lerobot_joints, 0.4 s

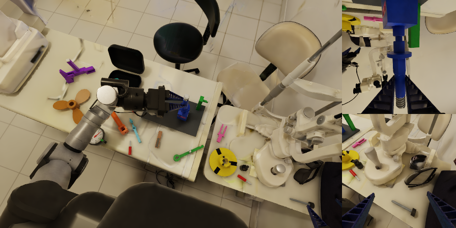R joints 65 -76 -35 -91 19 -50 -12, 231 -522 133, 70 38 -61, 48 -88 0, 103. L joints -22 32 -8 -92 105 59 -16, 432 32 162, 30 -93 -22, 95 31 1, 21. Camera 163 0 786, 32 10 -94, 31 -95 0
{"right_j1.pos": 65.0, "right_j2.pos": -75.7, "right_j3.pos": -35.2, "right_j4.pos": -91.4, "right_j5.pos": 18.7, "right_j6.pos": -50.4, "right_j7.pos": -11.9, "right_grip.pos": 100, "left_j1.pos": -22.5, "left_j2.pos": 31.5, "left_j3.pos": -7.8, "left_j4.pos": -91.9, "left_j5.pos": 105.3, "left_j6.pos": 59.4, "left_j7.pos": -16.0, "left_grip.pos": 20}

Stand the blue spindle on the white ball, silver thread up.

{"right_j1.pos": 65.0, "right_j2.pos": -75.7, "right_j3.pos": -35.2, "right_j4.pos": -91.4, "right_j5.pos": 18.7, "right_j6.pos": -50.4, "right_j7.pos": -11.9, "right_grip.pos": 100, "left_j1.pos": -22.5, "left_j2.pos": 31.0, "left_j3.pos": -7.8, "left_j4.pos": -90.9, "left_j5.pos": 105.4, "left_j6.pos": 59.5, "left_j7.pos": -14.7, "left_grip.pos": 0}
